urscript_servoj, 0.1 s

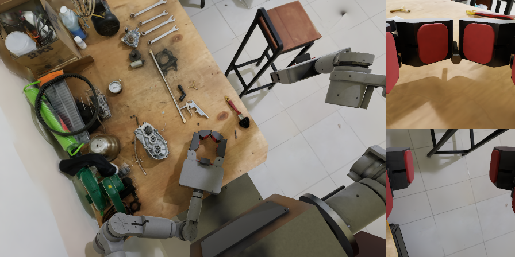R joints 53 65 121 102 110 -63 -118, 439 -497 227, 26 -30 -92, -23 -94 24, 106. L joints 30 94 55 -99 35 84 -127, 405 -127 39, 71 -65 -26, -68 -73 -5, 1. Camera 292 40 1056, 15 -9 -98, -49 -87 1
servoj([0.9307, 1.1292, 2.1055, 1.7818, 1.9247, -1.0912, -2.0601]) # right
rq_move(0) # right
servoj([0.5292, 1.6481, 0.9593, -1.7194, 0.6035, 1.4643, -2.2110]) # left
rq_move(252) # left

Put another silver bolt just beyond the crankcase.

servoj([0.4854, 1.6325, 0.8974, -1.8431, 0.5741, 1.5042, -2.1248]) # left
rq_move(255) # left
